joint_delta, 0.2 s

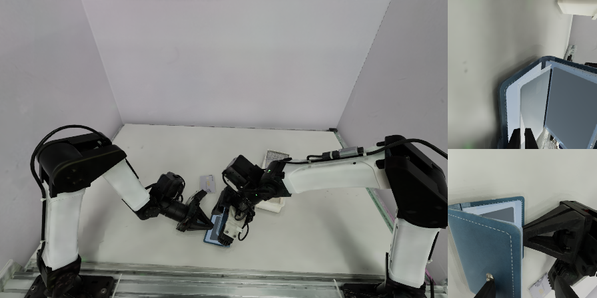R joints 62 110 73 -24 -8 -104, 196 19 79, 11 50 -86, 17 84 51, 49. L joints -40 116 36 36 50 -53, 197 64 16, -15 -88 -45, -9 -44 89, 4. Camera -183 19 664, 76 0 -65, 2 -100 2

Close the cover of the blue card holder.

R513538525521505519493 L501503498487494502501
